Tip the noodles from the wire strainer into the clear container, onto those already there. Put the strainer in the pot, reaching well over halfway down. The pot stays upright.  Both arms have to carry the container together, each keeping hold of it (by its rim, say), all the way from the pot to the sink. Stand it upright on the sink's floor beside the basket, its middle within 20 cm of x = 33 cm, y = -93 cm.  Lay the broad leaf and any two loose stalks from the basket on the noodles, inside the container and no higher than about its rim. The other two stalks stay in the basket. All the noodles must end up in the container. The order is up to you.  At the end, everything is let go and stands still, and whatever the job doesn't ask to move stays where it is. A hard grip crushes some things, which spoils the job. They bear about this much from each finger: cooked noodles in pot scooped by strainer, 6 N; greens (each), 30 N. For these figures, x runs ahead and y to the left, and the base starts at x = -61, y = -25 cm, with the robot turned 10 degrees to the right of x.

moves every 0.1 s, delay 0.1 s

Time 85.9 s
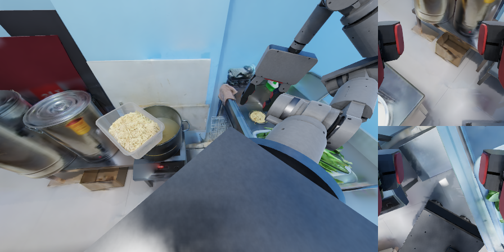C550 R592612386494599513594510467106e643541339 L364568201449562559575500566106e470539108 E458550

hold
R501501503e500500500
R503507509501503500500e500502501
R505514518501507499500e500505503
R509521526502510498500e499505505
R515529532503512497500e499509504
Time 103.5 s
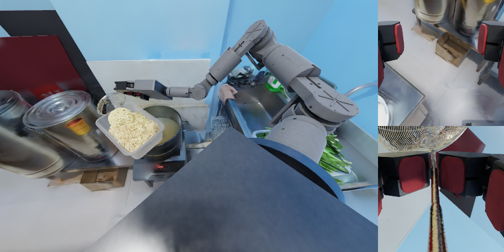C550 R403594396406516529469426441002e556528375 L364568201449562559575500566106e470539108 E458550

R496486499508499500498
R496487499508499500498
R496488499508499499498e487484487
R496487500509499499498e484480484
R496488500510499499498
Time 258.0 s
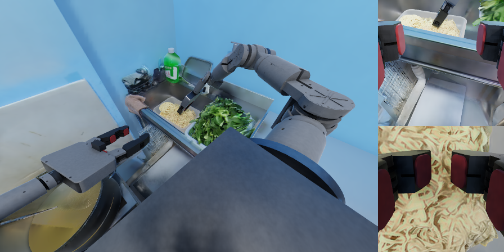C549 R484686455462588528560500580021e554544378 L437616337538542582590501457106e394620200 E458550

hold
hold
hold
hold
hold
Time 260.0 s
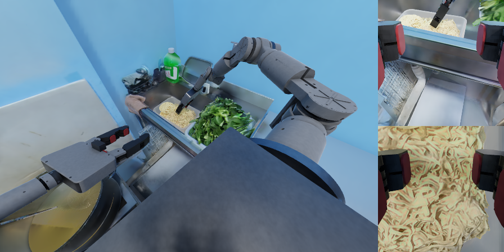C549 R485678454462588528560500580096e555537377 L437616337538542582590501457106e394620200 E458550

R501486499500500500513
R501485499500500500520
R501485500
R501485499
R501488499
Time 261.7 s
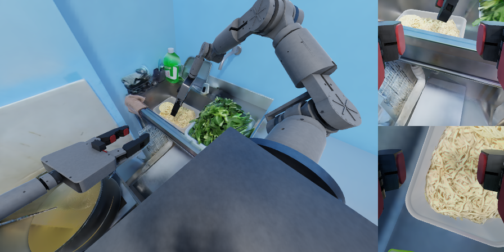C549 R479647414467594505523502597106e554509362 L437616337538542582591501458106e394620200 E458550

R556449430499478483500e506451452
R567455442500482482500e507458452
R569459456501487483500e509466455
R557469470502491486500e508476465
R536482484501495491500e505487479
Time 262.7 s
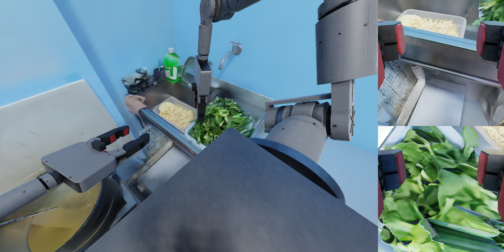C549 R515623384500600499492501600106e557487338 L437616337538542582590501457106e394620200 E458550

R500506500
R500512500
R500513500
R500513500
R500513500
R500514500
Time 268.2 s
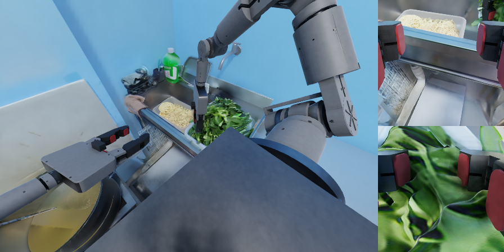C549 R515652384499600500492500600082e551495348 L437616337538542582590501457106e394620200 E458550

R500501501500500500484
R500503500500500500475
R499502501
R501503503501500500488
R501502501501500500487
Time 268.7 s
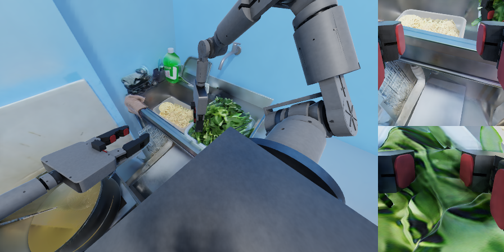C549 R514652383499600499492501600032e551495348 L437616337538542582590501457106e394620200 E458550

R501501501500500500510
R501502500500500500486
R501503500500500500484
R501502501500500500507
R501502501500500499488
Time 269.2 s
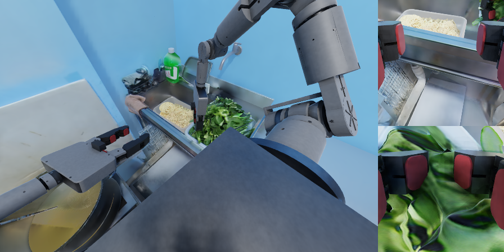C549 R514653383499600500492500600018e551496348 L437616337538542582590501457106e394620200 E458550

R500503500500500500492
R501502500
hold
R501501501
hold
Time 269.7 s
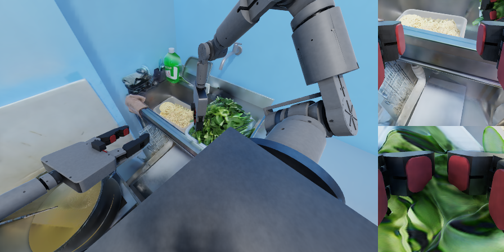C549 R514654383499600499492501600002e551496348 L437616337538542582590501457106e394620200 E458550

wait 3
R500498500
R500496500
R499493500
R499492500
R499495500
hold
hold
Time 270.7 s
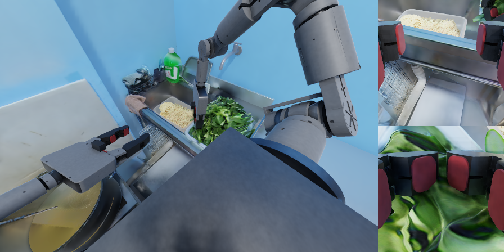C549 R514652383499600499492501600002e551495348 L437616337538542582590501457106e394620200 E458550

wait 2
R499502501
R497503502
R496503503
R495503504
R496502504
R496501503
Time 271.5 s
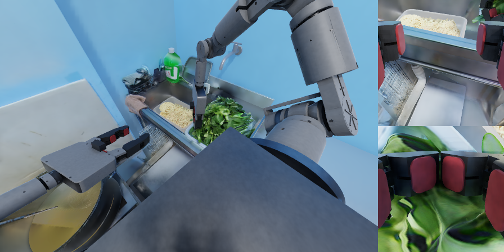C549 R513653384499600499492501600002e550497349 L437616337538542582590501457106e394620200 E458550

R496502503
R496502503
R496501503
R497500502
R498500502
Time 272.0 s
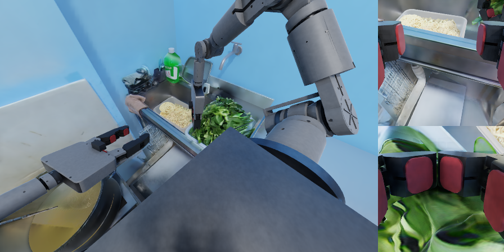C549 R511653387499600499492501600001e548498350 L437616337538542582590501457106e394620200 E458550

R497500502
R497501501
R498501501
R498500501
R498500501
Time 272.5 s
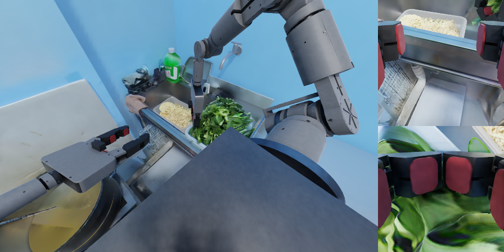C549 R511654388500600500492500600001e548499350 L437616337538542582590501457106e394620200 E458550

R497500501
R498500501
R498500500
R498500501
R497500501
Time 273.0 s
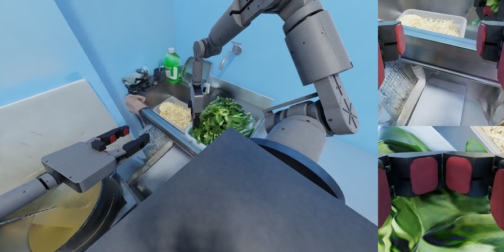C549 R510654389500600500492500600001e547499350 L437616337538542582590501457106e394620200 E458550

R497500501
R497500501
R498500501
hold
hold
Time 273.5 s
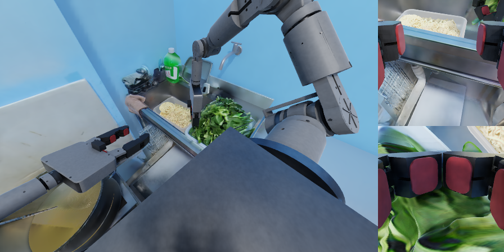C549 R509654389500600500492500600001e546499350 L437616337538542582590501457106e394620200 E458550

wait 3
R498494500500501499514
R497488500500502499508
R498488500500502500507
R499488501500503500527
R499487502500505499528
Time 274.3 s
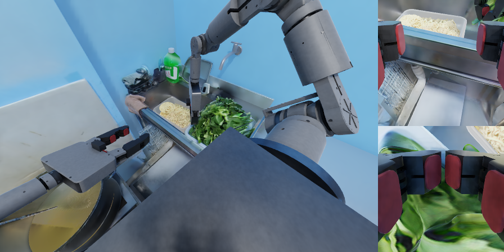C549 R508649389501600499495501600031e546499349 L437616337538542582590501457106e394620200 E458550

R500486502500506499500
R500486501500506499514
R500488501500505499500
R500488502500506499526
R500487504500507499540
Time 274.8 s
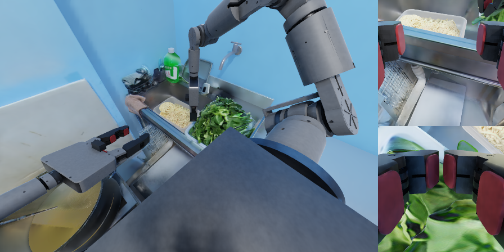C549 R508642390503600499506501600055e545497346 L437616337538542582590501457106e394620200 E458550

R501486504500508499506
R501486504500508499510
R501487504500507499500
R503489506500508499533
R505490508500510499531
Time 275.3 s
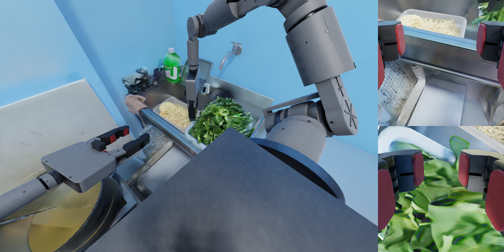C549 R509636392504600499520500598079e544497345 L437616337538542582590501457106e394620200 E458550

R505490508499510499506
R504491507499509499500
R506494507500511499517
R508496509500513498527
R508497509499512498500
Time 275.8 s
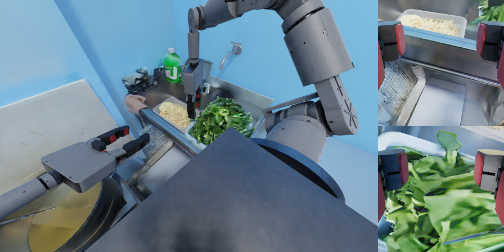C549 R511631397506600498539500592099e543499347 L437616337538542582590501457106e394620200 E458550

R509501508499513499511
R511504508499515499500
R507503505499510499500
R505506502499510499500
R506510501499514498500
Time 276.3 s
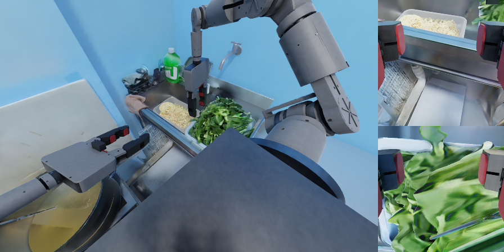C549 R515633400507600495558500581106e542503351 L437616337538542582590501457106e394620200 E458550

R504512500499509499500
R502513500
R500512500
R501512499
R501507500
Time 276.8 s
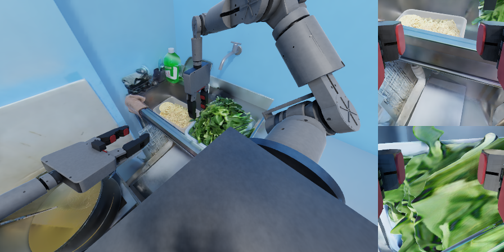C549 R517639401508599493565500576106e541505353 L437616337538542582590501457106e394620200 E458550

R500506500
R500508500
R501506499
R501506500
R500507500
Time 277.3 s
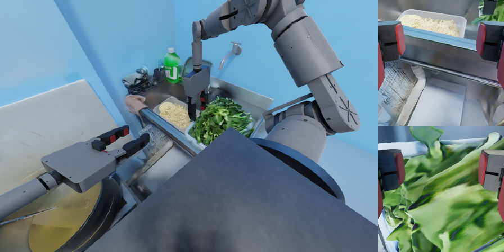C549 R517642400508599493565500576106e541506354 L437616337538542582590501457106e394620200 E458550

R500506500
R501506499
R501506499
R500505500
R500504500
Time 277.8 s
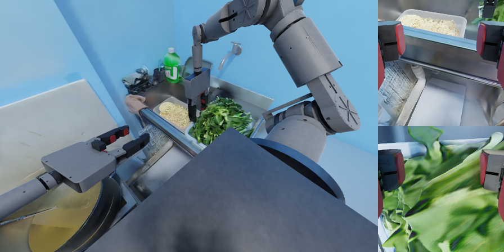C549 R518645400508599493565500576106e541507354 L437616337538542582590501457106e394620200 E458550

R500503500
R500503500
R500504500
R500504500
R500503500
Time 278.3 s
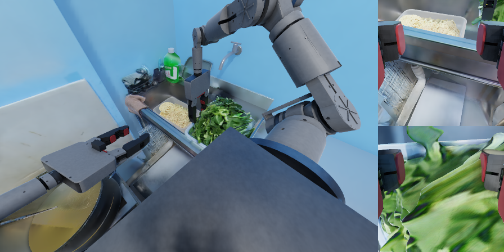C549 R518647400508599493565500576106e541507354 L437616337538542582590501457106e394620200 E458550

R500502500
R500502499
R500502499
R500502500
R500502500
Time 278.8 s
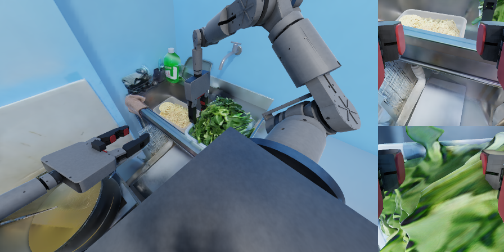C549 R518648400508599493565500576106e540508355 L437616337538542582590501457106e394620200 E458550

R500502500
R501503500
hold
hold
R500502500
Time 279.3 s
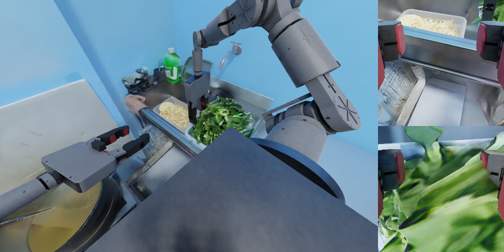C549 R518649400508599493565500576106e540508355 L437616337538542582590501457106e394620200 E458550

R500502500
R500502499
hold
hold
hold
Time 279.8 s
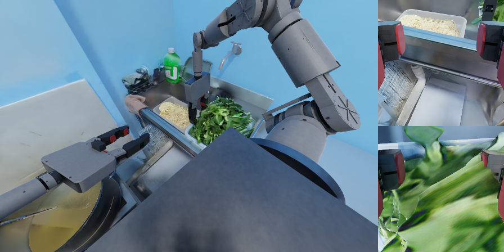C549 R518650400508599493565500576106e540508355 L437616337538542582590501457106e394620200 E458550

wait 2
R502502499
R503504499
R502504499
R501502499
R501502499500500500489
R501503499500500500489
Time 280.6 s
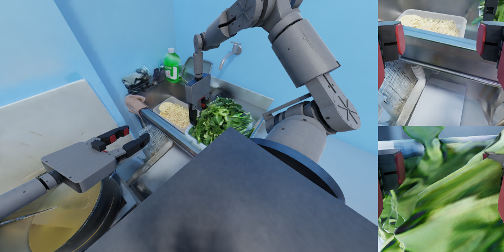C549 R519652399508599493565500576091e541508355 L437616337538542582590501457106e394620200 E458550

R501502499
R501502500500499500496
R500502500500499500485
R500502500500500500489
R500502500500500500493
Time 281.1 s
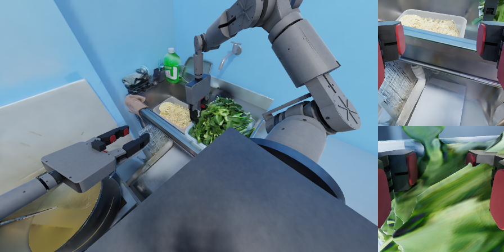C549 R519653399508599493564500576049e541508355 L437616337538542582590501457106e394620200 E458550

R500502500
R500502500500500500482
R500502500500500500477
R500502500500500500507
hold
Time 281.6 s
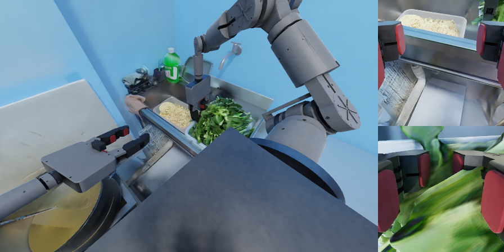C549 R519654399508599493564500576037e540509355 L437616337538542582590501457106e394620200 E458550

R500502500500500500483
R500502500
R500502500500500500513
R500502500500500500491
R500502500500500500480
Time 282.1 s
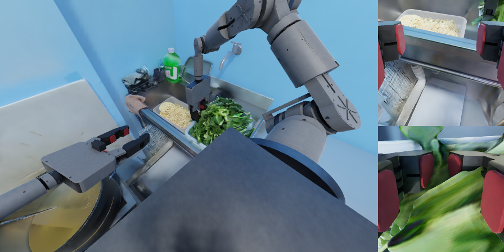C549 R519655399508599493565500576003e540509356 L437616337538542582590501457106e394620200 E458550

R500502499
hold
R500501500
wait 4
R496496499500497500500
R492492498500494500500
R491490498500493500500
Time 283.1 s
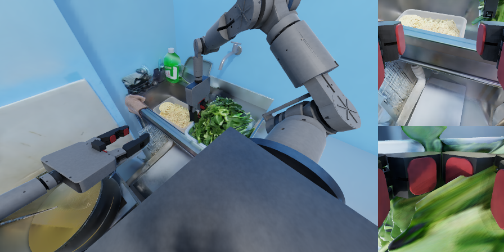C549 R518655398508599493562501579001e540509355 L437616337538542582590501457106e394620200 E458550

R493492499500495500500
R493493497500493499500
R492492496500489499500
R492493496500490499500
R494496495500487499500
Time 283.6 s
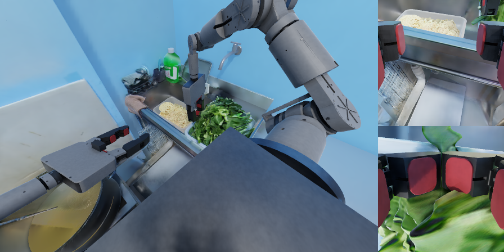C549 R513651396510599494549500587001e537509353 L437616337538542582590501457106e394620200 E458550

R494498493500483498500
R494499493500483498500
R494499493499483498500
R494498493499482498500
R494498493500482498500
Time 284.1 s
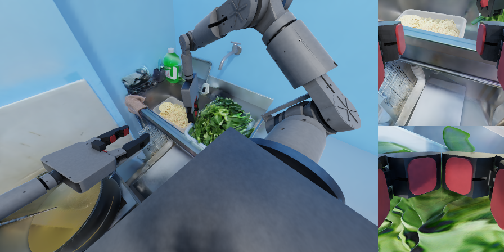C549 R510649393514599497519500598001e534508350 L437616337538542582590501457106e394620200 E458550

R494499493500482498500
R495499492499483498500
R496499496500490499500
R498500496500490499500
R498501494500486498500
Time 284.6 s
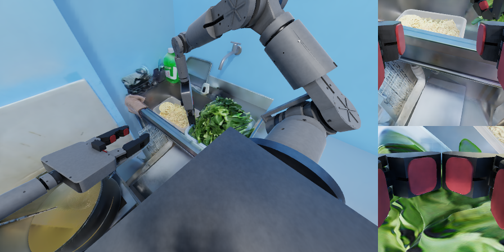C549 R508649390517598501492500600001e531507346 L437616337538542582590501457106e394620200 E458550

R498501495501490498500
R499501496501491499500
R499501496501489499500
R499501495501489498500
R499501497500494499500
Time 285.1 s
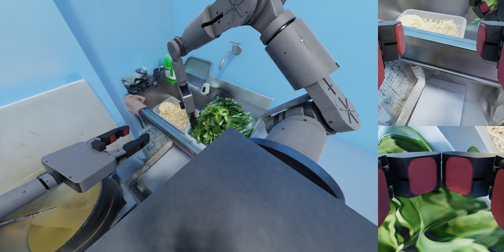C549 R507650387519598506472500596001e529505342 L437616337538542582590501457106e394620200 E458550

R500501497500494499500
R500501497501492499500
R500501497501492499500
R499501497500493499500
R500500498500495499500
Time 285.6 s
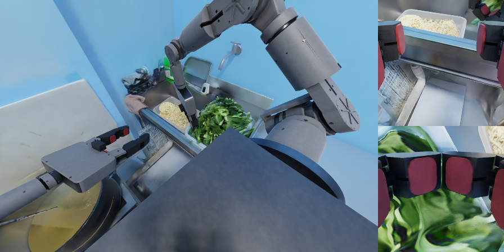C549 R507650385520598509462500592001e528504340 L437616337538542582590501457106e394620200 E458550

R500500498500495499500
R499501498501494499500
R499501498501495499500
R499500498500495499500
R500500498500495500500
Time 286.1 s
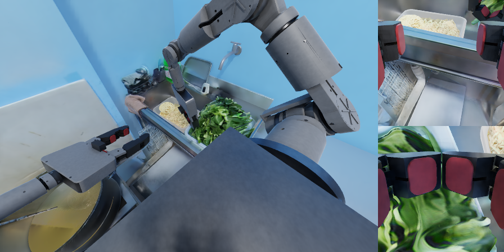C549 R506651384521597511452500588001e528503337 L437616337538542582590501457106e394620200 E458550

R500501498500496500500
R500501498500496499500
R500500499501497499500
R500500499501497500500
R500501499500496500500
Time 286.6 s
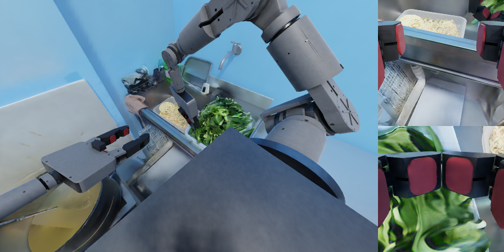C549 R506651383521597513446500584001e527502336 L437616337538542582590501457106e394620200 E458550

R500501499500495499500
R500500498500495499500
R499500498500495499500
hold
hold
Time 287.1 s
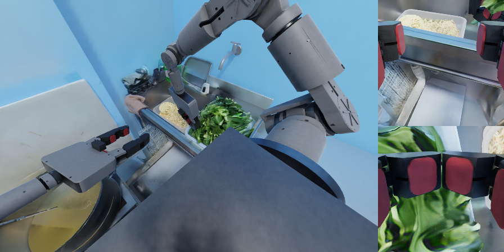C549 R506651382521597515440501580001e528501335 L437616337538542582590501457106e394620200 E458550

hold
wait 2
R501496502500505501515
R501491504499509503515
R500488504498511504531
R500487505498513504515
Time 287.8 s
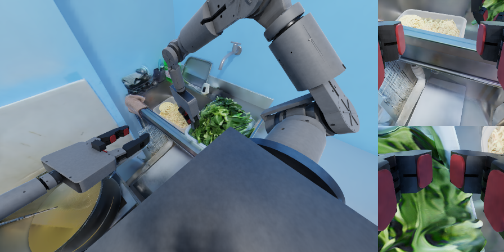C549 R506648383519597512447500585032e529501336 L437616337538542582590501457106e394620200 E458550

R500493503499508502500
R500493503499508502531
R500489505498511503519
R500492503499508502500
R500493503499508503526
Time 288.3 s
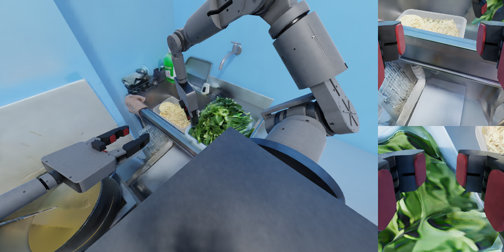C549 R506643386516598507463499593056e534499340 L437616337538542582590501457106e394620200 E458550

R502490505498512504516
R503491504499515505516
R506495503499516505522
R507497503499516506514
R508497504499516507524
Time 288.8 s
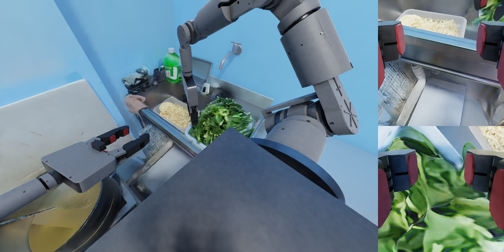C549 R508640387508600501488500599094e541497343 L437616337538542582590501457106e394620200 E458550

R507497503500515506511
R506498503500513505518
R507499502500508503500
R507499500500504502511
R508500500500503501500
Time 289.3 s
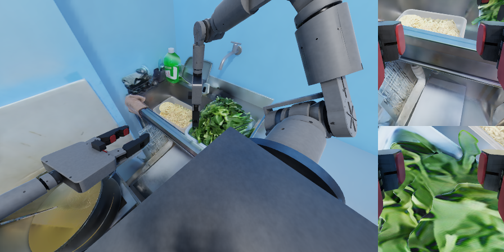C549 R512639388501600500507500600106e549493344 L437616337538542582590501457106e394620200 E458550

R505500501
R504500500
R505500500
R506501500
R505501500
